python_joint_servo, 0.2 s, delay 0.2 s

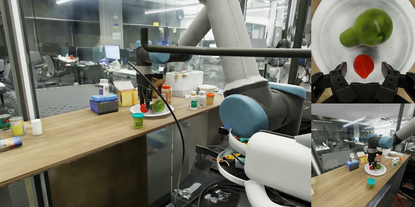R joints -190 -66 106 -130 -90 100, 589 30 43, 0 0 -100, -94 34 0, 66. Camera -206 704 343, 70 -66 -27, -69 -73 0
arm.servo_j([-3.320, -1.145, 1.852, -2.277, -1.572, 1.740])
arm.gripper.move(0.066)

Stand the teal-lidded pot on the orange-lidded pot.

arm.servo_j([-3.297, -1.249, 1.837, -2.155, -1.572, 1.764])
arm.gripper.move(0.072)
